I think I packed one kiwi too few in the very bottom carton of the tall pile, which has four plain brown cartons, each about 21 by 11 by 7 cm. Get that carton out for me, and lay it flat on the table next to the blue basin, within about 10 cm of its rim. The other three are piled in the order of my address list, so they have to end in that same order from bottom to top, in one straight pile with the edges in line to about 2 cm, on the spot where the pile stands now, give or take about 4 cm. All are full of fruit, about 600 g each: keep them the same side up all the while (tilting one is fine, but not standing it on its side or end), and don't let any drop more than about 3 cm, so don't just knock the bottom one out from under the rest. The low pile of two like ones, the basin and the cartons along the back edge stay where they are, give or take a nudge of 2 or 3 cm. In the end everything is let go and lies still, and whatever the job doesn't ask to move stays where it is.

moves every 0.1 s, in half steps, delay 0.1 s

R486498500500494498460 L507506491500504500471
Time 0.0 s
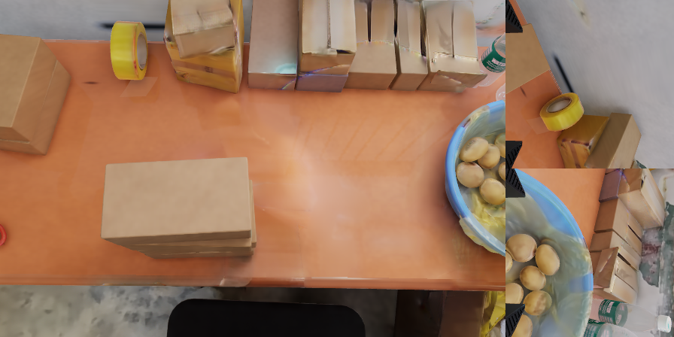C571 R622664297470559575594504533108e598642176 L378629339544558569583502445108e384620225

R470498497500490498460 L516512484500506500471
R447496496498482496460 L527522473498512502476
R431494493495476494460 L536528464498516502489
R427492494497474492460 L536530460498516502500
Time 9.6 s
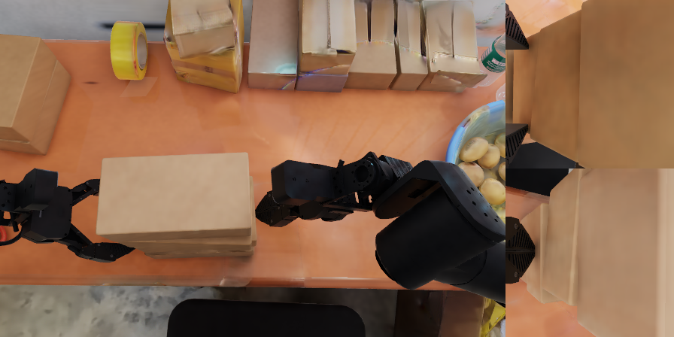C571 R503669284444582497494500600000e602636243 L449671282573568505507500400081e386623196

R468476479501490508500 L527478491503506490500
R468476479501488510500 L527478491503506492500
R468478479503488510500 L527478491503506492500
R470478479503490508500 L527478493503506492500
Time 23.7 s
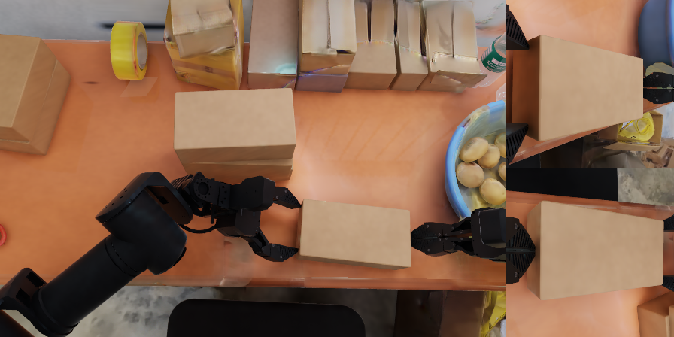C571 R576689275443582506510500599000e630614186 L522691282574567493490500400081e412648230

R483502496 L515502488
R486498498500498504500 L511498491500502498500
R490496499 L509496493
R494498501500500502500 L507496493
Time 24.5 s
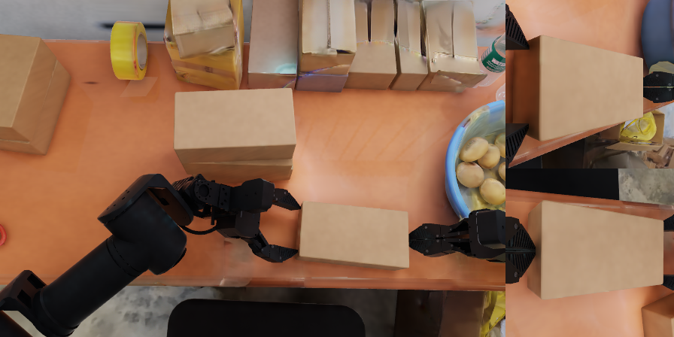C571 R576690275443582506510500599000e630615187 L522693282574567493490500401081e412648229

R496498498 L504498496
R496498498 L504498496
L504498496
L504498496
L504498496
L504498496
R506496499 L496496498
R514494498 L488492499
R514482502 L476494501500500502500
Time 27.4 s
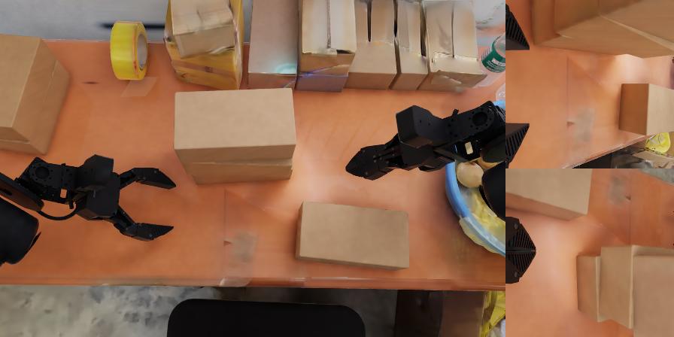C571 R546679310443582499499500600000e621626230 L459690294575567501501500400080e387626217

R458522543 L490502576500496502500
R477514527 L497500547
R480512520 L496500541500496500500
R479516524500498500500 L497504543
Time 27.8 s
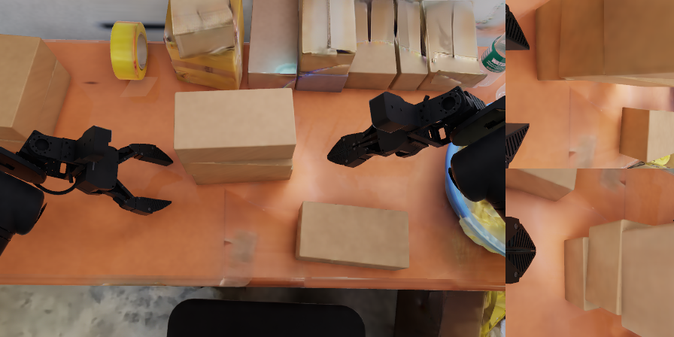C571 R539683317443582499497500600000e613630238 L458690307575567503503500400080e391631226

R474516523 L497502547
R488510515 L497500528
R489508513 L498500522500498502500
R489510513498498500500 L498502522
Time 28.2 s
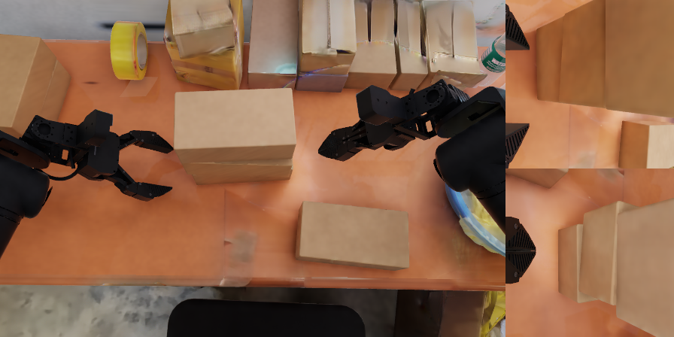C571 R535685320443582498496500600000e610631242 L458690313574567503504500400080e394633230

R487510511 L498502522500498500500
R493508511 L498502518
R495506507 L498502514
R495506507 L497502512
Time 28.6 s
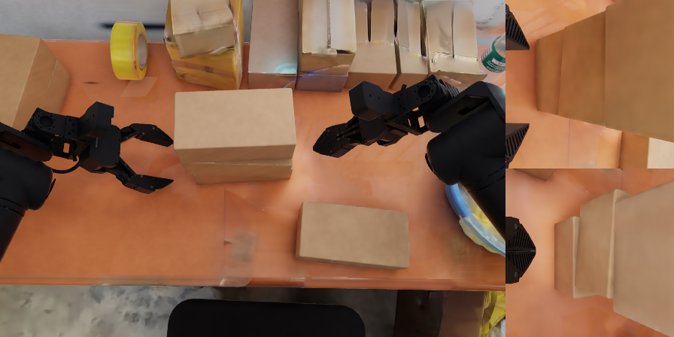C571 R533686322442582497495500600000e607631244 L458690317574567504505500400080e396634233

R495506507 L497502512
R495506509 L497502512498498500500
R495506509500498498500 L497502512
R496506504 L497504508
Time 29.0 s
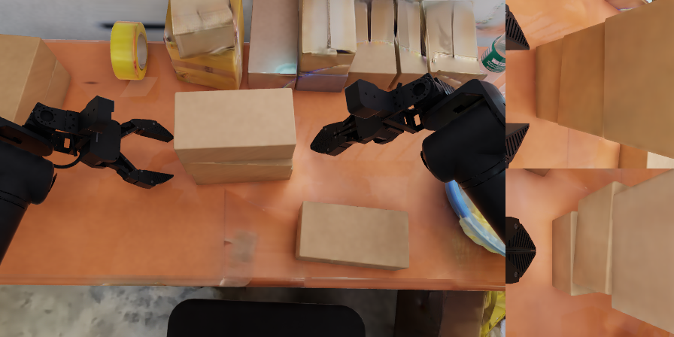C571 R532687324443582496494500600000e606632245 L458689319575566504506500400080e397634235

L498504502
hold
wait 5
R488504499 L512506501
R474508497 L524510501
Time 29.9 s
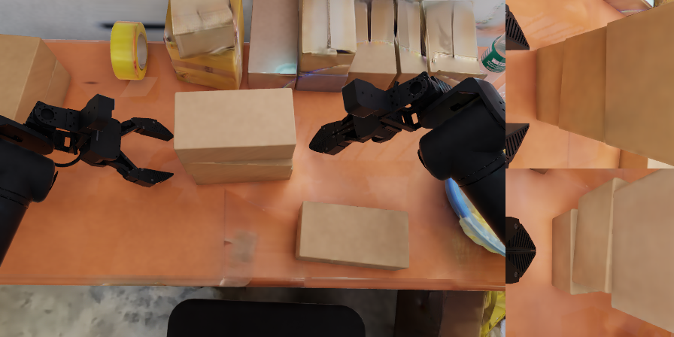C571 R531688324443582496494500600000e604632246 L458691320574567504506500400080e398635236

R463512494500502500500 L536510502
R459512494 L539508504
R463510492 L534506502
R469508493 L528502501
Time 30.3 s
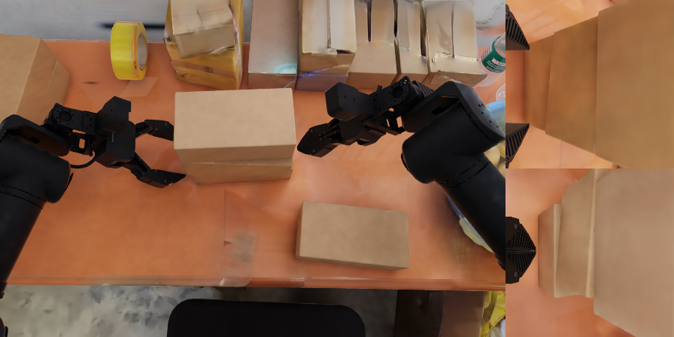C571 R525690324443582497495500600000e601634247 L464693320574567504506499400080e400637237

R475502493500498502500 L522498502502502500500
R477496488500496504500 L520494500
R476494486498496504500 L516492500502502498500
R474492485499496506500 L518492500
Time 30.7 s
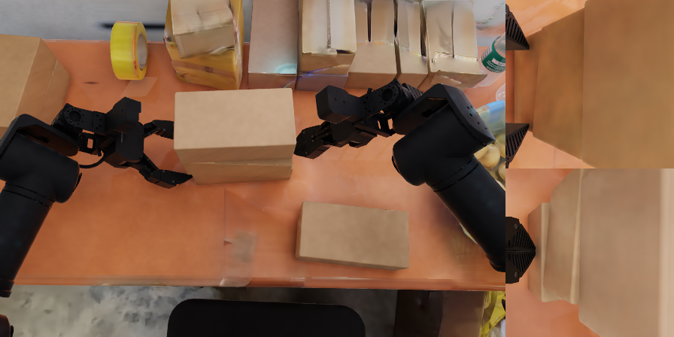C571 R522690323443582497495500600000e599635247 L467693320574567504506500400080e401638237

R472490485499494506500 L520490500501502494500
R468488483499494506500 L522488500501502494500
R466488482499492506500 L524488499501502494500
R462486482499492508500 L526486499503504494500
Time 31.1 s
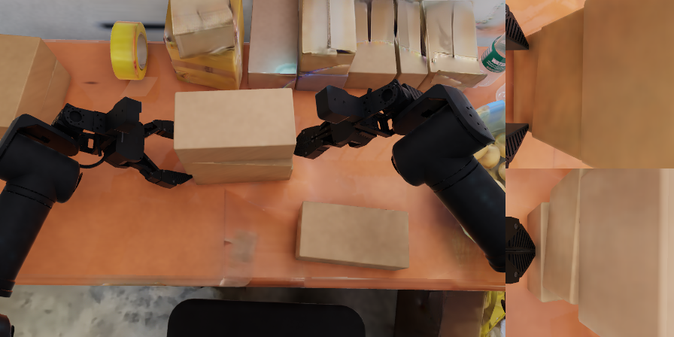C571 R522690323443582497495500600000e599635247 L467693320574567504506499400080e402638237

R458484480499490508500 L528484499503504494500
R457484478499490508500 L528482499503504494500
R458484480501492510500 L528484499503504492500
R458484480501492510500 L528484499503504492500
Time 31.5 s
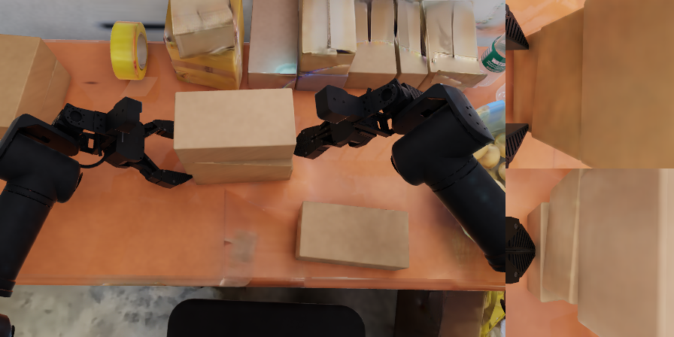C571 R522690323443582497495500600000e599635247 L467693320574567504506500400081e402638237

R458484480499492508500 L528484499503504494500
R458484480499490508500 L528484499503504494500
R458484480499490508500 L528482499503504494500
R458484480501492508500 L528484499503504494500
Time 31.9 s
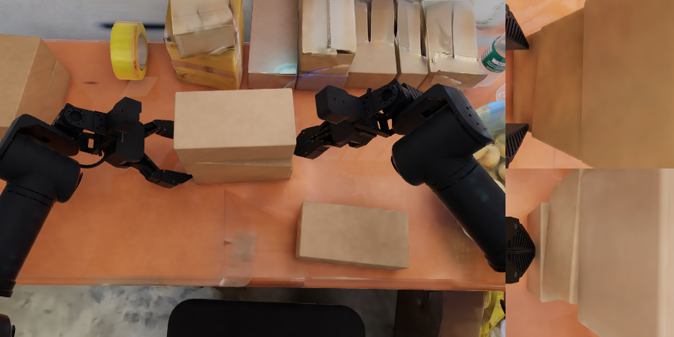C571 R522690323443582497495500600000e599635247 L467693320574567504506500400081e402638237

R458484480501492508500 L528484499503504494500
R458484480499492510500 L528484499503504492500
R458484480499490510500 L528484499503504492500
R458484480499492510500 L528482499503504494500
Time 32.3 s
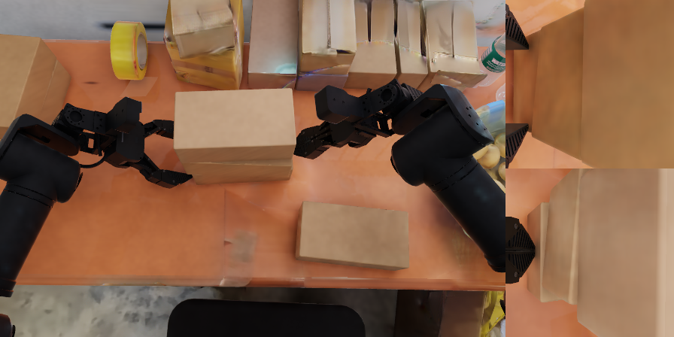C571 R522690323443582497494500600000e599635247 L467693320574567504506500400081e402638237

R458484480499492510500 L528482499501502494500
R458484480499492508500 L528484499503502494500
R458484480499492508500 L528482497503504492500
R458484480499492510500 L528482497503504492500
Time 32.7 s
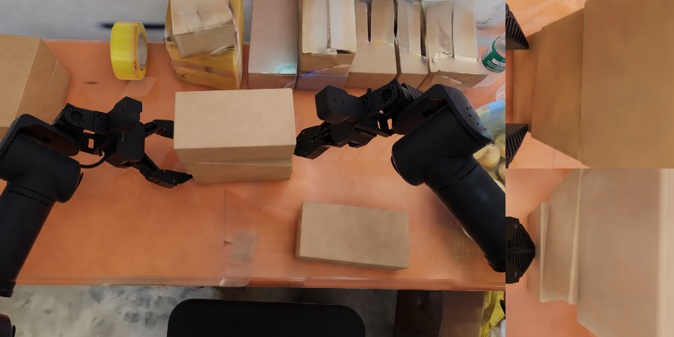C571 R522690323443582497494500600000e599635247 L467693320574567504506500400081e402638237

R458484480499492510500 L528482497503504492500
R460482482501492510500 L530480497503504492500
R460480482501492510500 L534476496503506492500
R458476482501492510500 L536472498505506489500
R456470483501490510500 L536466500505506489500
R456462483501490510500 L536458500505506489500
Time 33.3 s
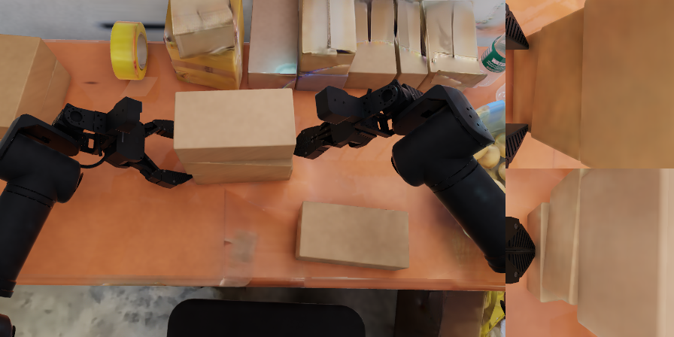C571 R522690323443582497495500600000e599635247 L467693320574567504506500400081e402638237

R456456485501492510500 L534450500505504489500
R456450487501492510500 L534446500505504489500
R456448485501490510500 L534446500505506489500
R456458485503490510500 L534454500505506489500
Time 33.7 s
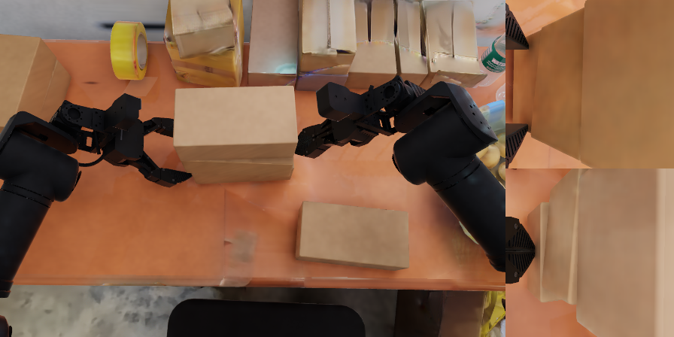C571 R522687322444582496495501600000e600634247 L468690320573568504506499400081e401637237

R456466487503490510500 L532462501505506489500
R456470487503490510500 L534466500505504489500
R456472487501490510500 L534466500505504489500
R456472485501490510500 L534468498505506489500
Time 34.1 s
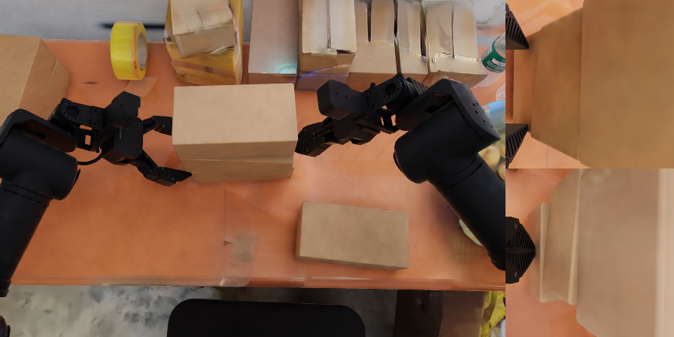C571 R522686323444583497495501600000e600634248 L468689320573568504506499400081e401637237

R456474485501490510500 L532468499505506489500
R454474485501490510500 L532470499505506489500
R454474485501490510500 L532470499505506489500
R454474485501490512500 L532470499505506489500
R454476485501492512500 L532470499505506489500
R454474483501492510500 L532470499505504489500
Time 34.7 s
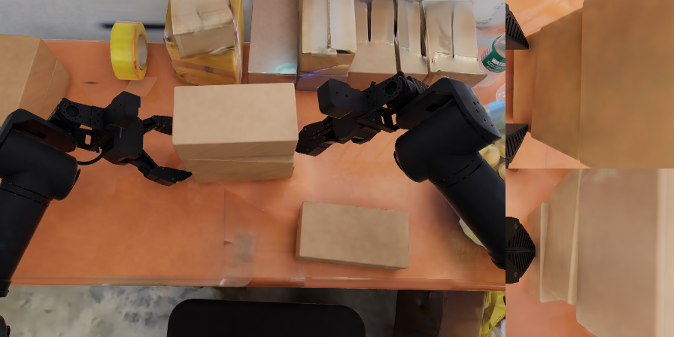C571 R522686323444583496494501600000e600634248 L468689320573568504506500400081e401637237

R454474483501490510500 L532470499505504489500
R454474485503490512500 L532470499505506489500
R454474485503490512500 L532470499503506490500
R456474483501490510500 L532470499503506490500
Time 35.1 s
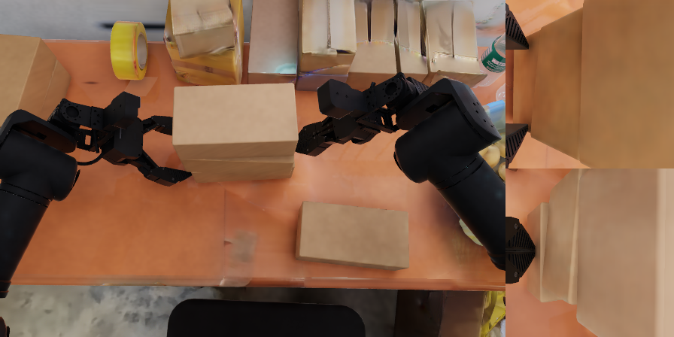C571 R522686323444582497495500600000e600634248 L468689320573568504506500400081e400637236

R456474483501490510500 L532470499505506489500
R456474485501490510500 L534472498505504489500
R456474485501490510500 L532472499505504489500
R456474485501490510500 L532470499505506489500
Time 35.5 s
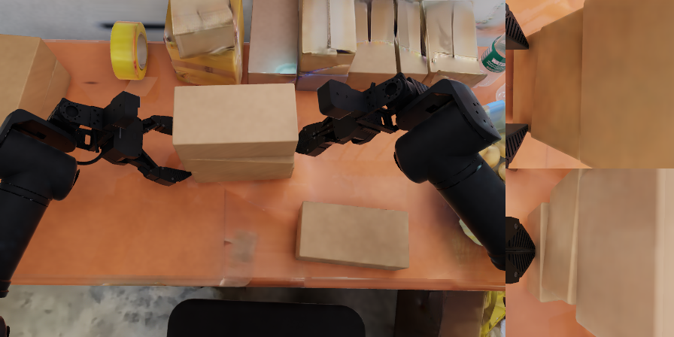C571 R522686323443582497495500600000e600634248 L468689320573568504506500400081e400637237

R456474485501492510500 L532470501503506490500
R456474485501492510500 L532470501505506489500
R456474485501490510500 L532472499505504489500
R454474485501490510500 L532472499503504490500
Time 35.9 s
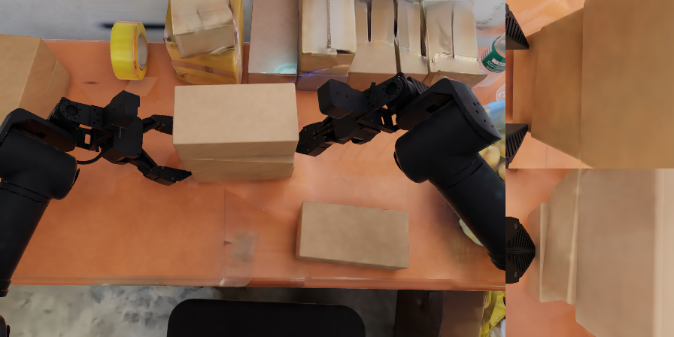C571 R522686323444582496495501600000e600634248 L468688320573568504506500400081e401637237

R454474485501490510500 L532470499503506490500
R456476485501492510500 L532470501505506489500
R456476485501492510500 L534472498505504489500
R456476485501490510500 L534472498505504489500
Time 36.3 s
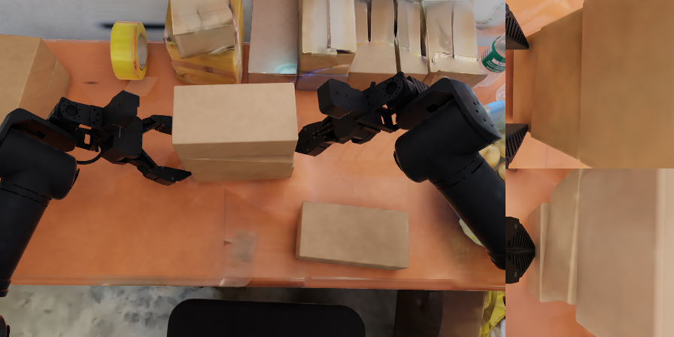C571 R522686323444582496495501600000e600634248 L468688320573568504506500400081e401637237

R456476483501490510500 L532472499503506490500
R456476485501490510500 L532470499505506489500
R456476485501490510500 L532470501505506489500
R456476485503492510500 L532472499505504489500
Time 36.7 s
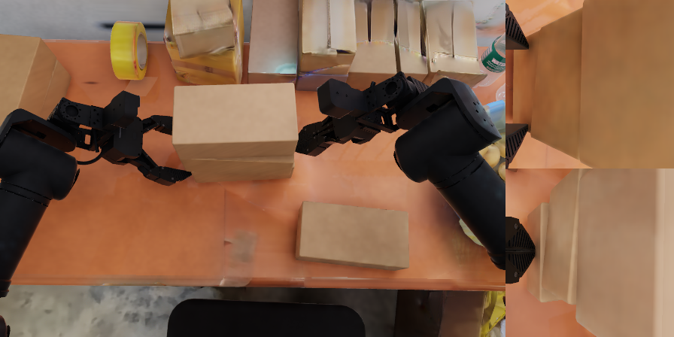C571 R522686323444582496494501600000e600634248 L468689320574568504506500400081e401637237

R454474485503492510500 L532470499505504489500
R456474483501490510500 L532470499503506490500
R456474483501490510500 L534470498503506490500
R456474485501490510500 L534470500505504489500
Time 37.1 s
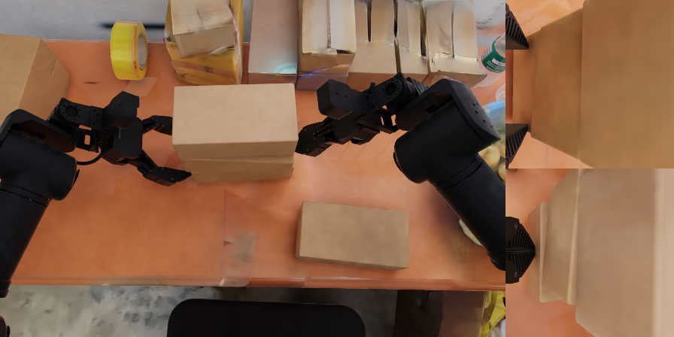C571 R522686322444583496495501600000e600634248 L468688320574568504506500400081e401637236

R456474487501490510500 L534472498505504489500
R456474485501490510500 L534472498505506489500
R456474485501490512500 L532470499505506489500
R454474485501490512500 L532470501503506490500
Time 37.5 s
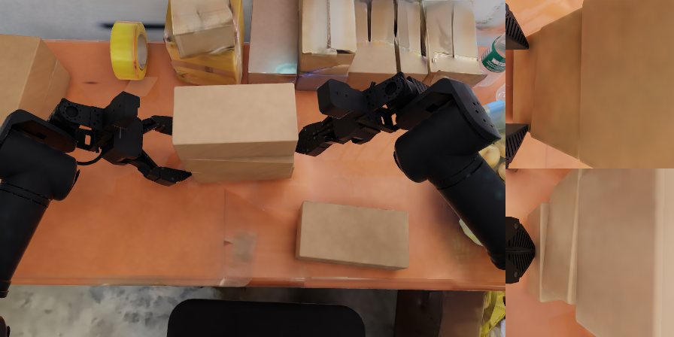C571 R522686323444583496494501600000e600634248 L468689320574568504506500400081e400637236

R451474479501492510500 L532470495503506490500
R449474473501492510500 L531472489505504489500
R442474462501490512500 L526472477505504489500
R439472454501488512500 L523468469503506488500
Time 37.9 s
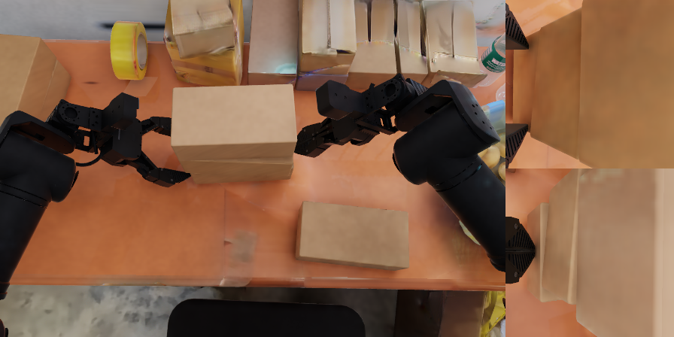C571 R521686321444582497495501600000e600635246 L467689318573568505506500400081e399636234

R435472443501488512500 L520468460503506488500
R433472437501488510500 L517466454505506487500
R432474427501488510500 L514468446505506489500
R429474423501490510500 L510468443505506489500
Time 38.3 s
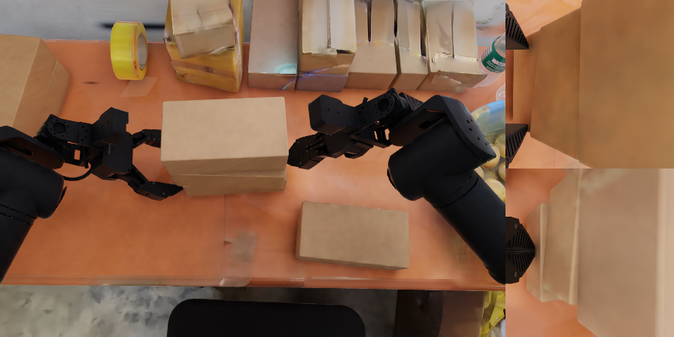C571 R517685315443582497495500600000e600636243 L463689312573568505507499400081e395635228

R429476419501490510500 L509468439505508487500
R431476419501488510500 L509468439505506487500
R433476419501488510500 L509468439503506488500
R433476419501488510500 L509468439503506488500
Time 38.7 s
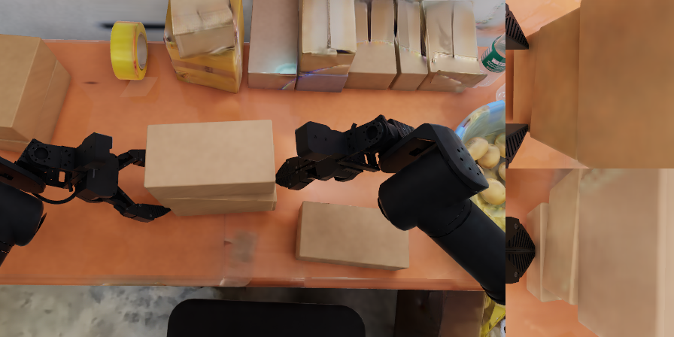C571 R511685302444583497495500600000e601639238 L457688299573568505507499400081e389630217

R433476419501488510500 L507468439505506489500
R435476419499488510500 L507468439505506489500
R437478422499490510500 L510472445505506487500
R438480430501490510500 L511474451505506487500
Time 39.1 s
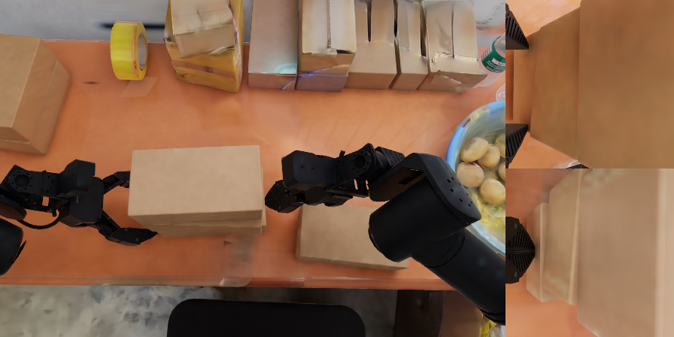C571 R507685293444582497495500600000e601641234 L453688290573568505507500400081e386626208

R443480440501490510500 L516474460503506490500
R446480446501490510500 L518476466503506490500
R451478457501490510500 L523474475505506489500
R452478461501490512500 L524476481505506489500
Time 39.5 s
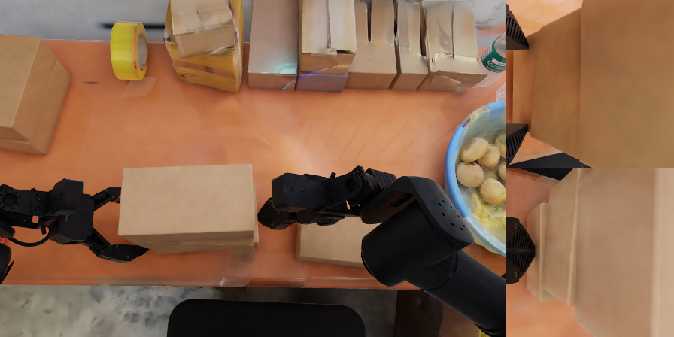C571 R503686285444583497495501600000e600643231 L449689282574568504506499400081e386623202

R457482470501490512500 L527480491505504489500
R461488476501490510500 L528486495505504489500
R466490482501490510500 L526492497505504489500
R470492481501492508500 L524494499503504492500
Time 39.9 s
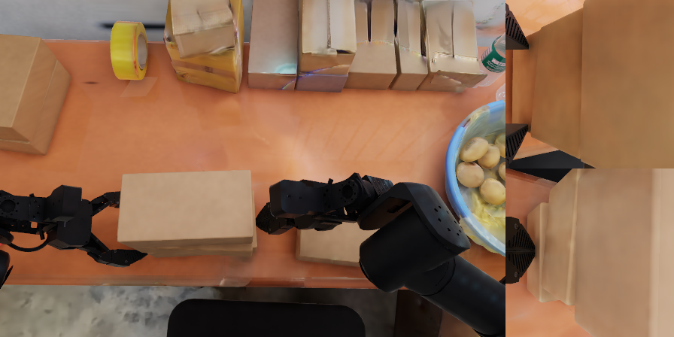C571 R503688284444582497495500600000e600644229 L449691281574567504506500400081e386624201

R474492485499494506500 L518492498503504494500
R479492488501496506500 L514492500503502494500
R481492490501496506500 L512492501501502494500
R481490492501496506500 L512490501
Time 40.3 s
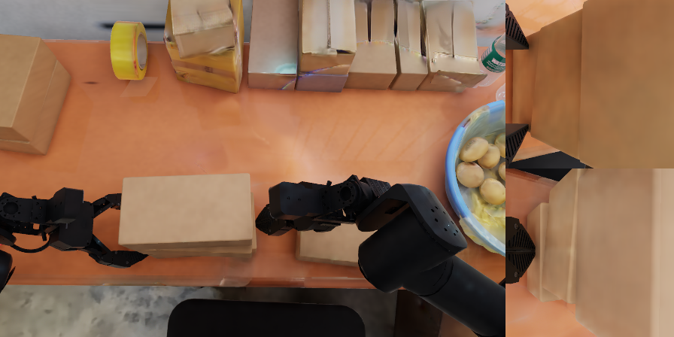C571 R503690284444583497495500600000e600644229 L449693281574567504506500400081e386624201

R485492494 L510490501502502496500
R489496495500498504500 L506494501
R492498497 L504496502502502498500
R494500499500500502500 L502498502
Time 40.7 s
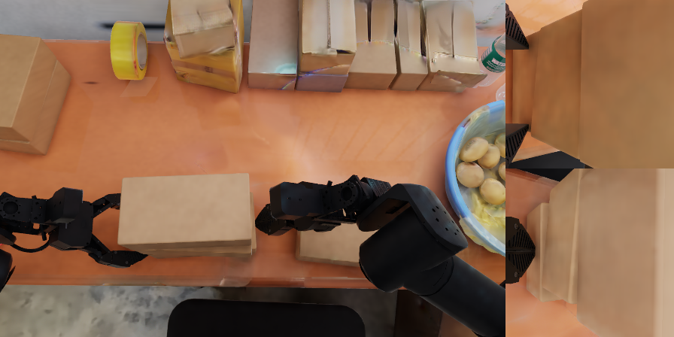C571 R503690284443582497494500600000e600644228 L449693281574567504506500400081e386624201

R494500499 L502498502502500500500
R494500497
R494498497 L502496502
R494498497 L502496502
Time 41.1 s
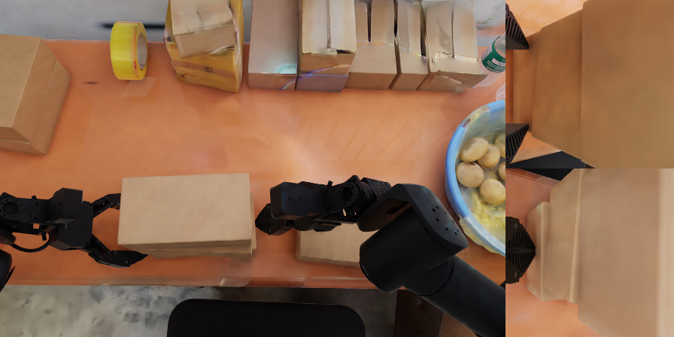C571 R503690284443582497495500600000e600644228 L448693281574567504505500400081e386624201

R494498497 L502496502
R494498497
R494498497
R494498497
R494498497
R504498498 L492498501500500500527
R514500500500500500500 L482498500500500500527
R530486501500502500540 L464486502500500500521
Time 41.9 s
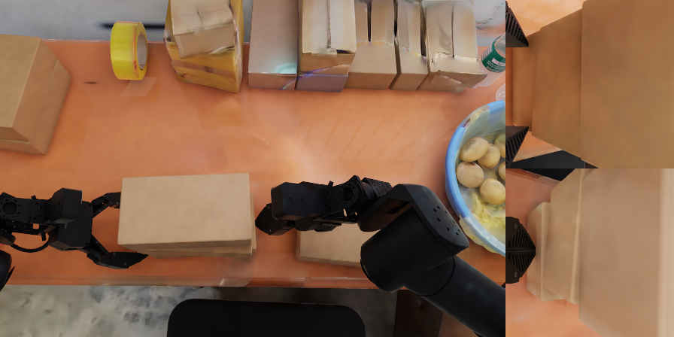C571 R504690284443582497494500600000e602643228 L448692281575566504505500400098e386624201

R542470501500502500540 L454474501500498502509
R545454503500500500540 L452458501
R543446503500500500540 L456446499
R539442506500502500540 L458444501
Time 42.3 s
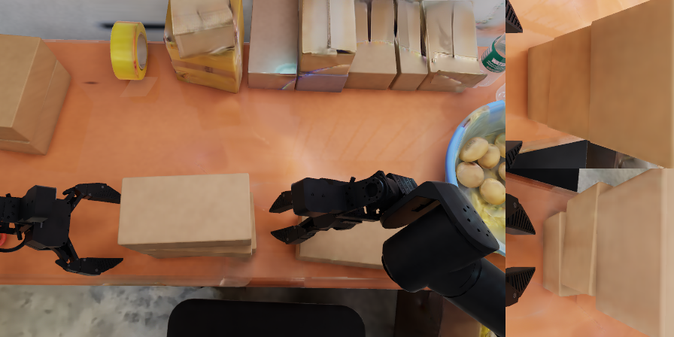C571 R512682284443582496494501600048e607641227 L439684280574567504506500400108e385621199

R535442506502502500540 L460446500
R527454507502500500540 L470458501
R519466506502500500532 L478470502
R510482503500500500519 L490486501
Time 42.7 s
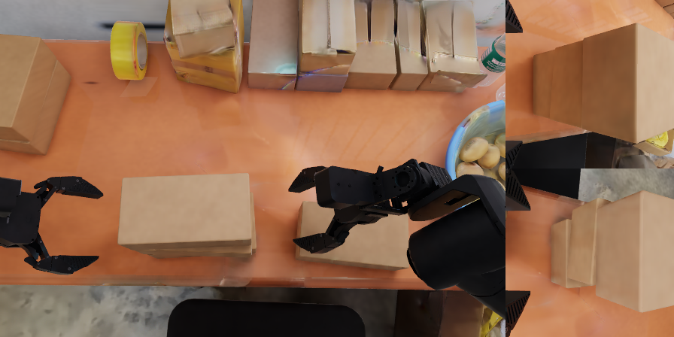C571 R518674285443582497495500600099e610638228 L433676280574567504505500400108e383618197

R504492502500500500508 L496496500
hold
hold
hold
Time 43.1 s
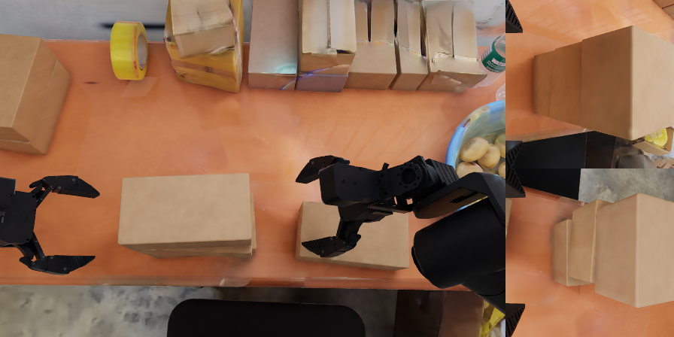C571 R518673285443582497495500600107e611637228 L433675280574567504506500400108e383617197

hold
hold
hold
hold
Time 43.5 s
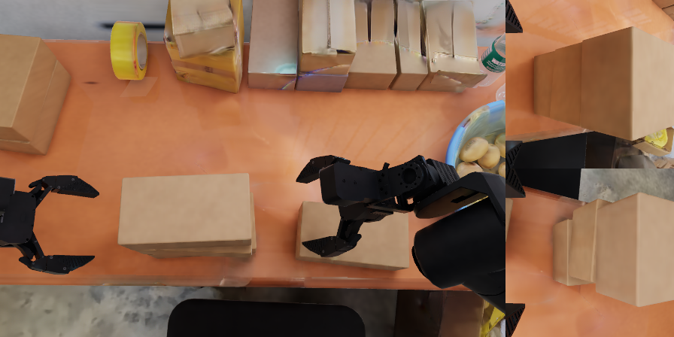C571 R518673285443582497495500600107e611637228 L433675280574567505506501400108e383617197

hold
hold
hold
hold
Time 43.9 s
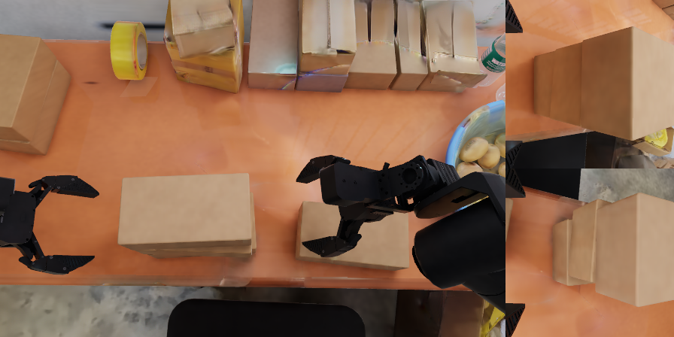C571 R518673285443582497495500600107e611637228 L433675280574567505506500400108e383617196

hold
hold
hold
hold
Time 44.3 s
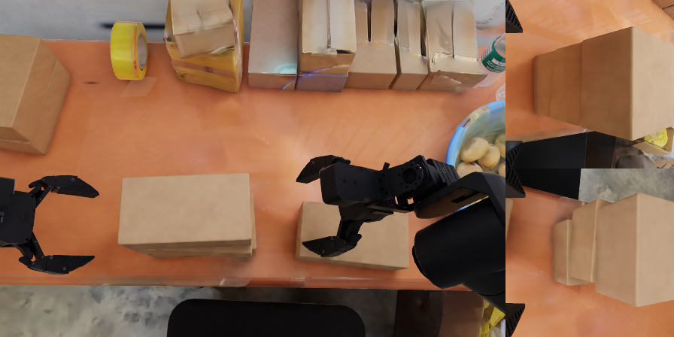C571 R518673285443582497495500600107e611637228 L433675280574567505506500400108e383617196

done
